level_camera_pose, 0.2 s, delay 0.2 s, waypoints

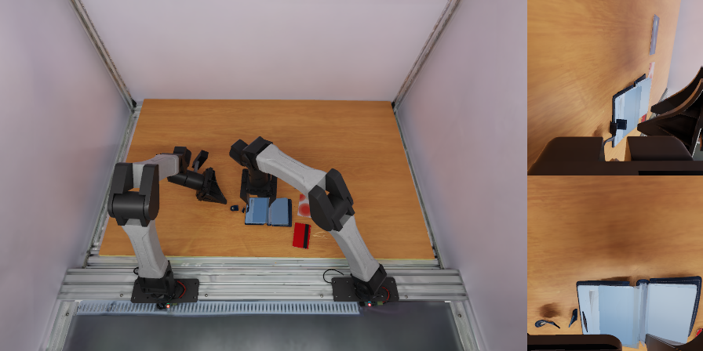R -9 893 406, 3 100 -1, 100 -3 -6, 66. L -131 898 418, 86 51 -6, 51 -86 -1, 0. Camera 947, 1 86 50, 100 -1 0
R498723352503600499600497494066 L467725354586551494551414499000

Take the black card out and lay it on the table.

R499728351507600498600493494066 L467725355586551494551414498000
